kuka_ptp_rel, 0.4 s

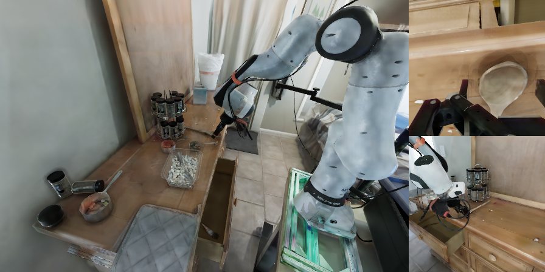R joints 9 14 -22 -137 66 167 -80, 540 -167 304, 42 4 -91, -10 99 -1, 80. Camera 238 599 817, 37 -75 -55, -88 -47 6

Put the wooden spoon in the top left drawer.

PTP_REL {A1 0.14, A2 -0.04, A3 -0.19, A4 -0.03, A5 -0.78, A6 -0.05, A7 0.76}
GRIP(39.5)
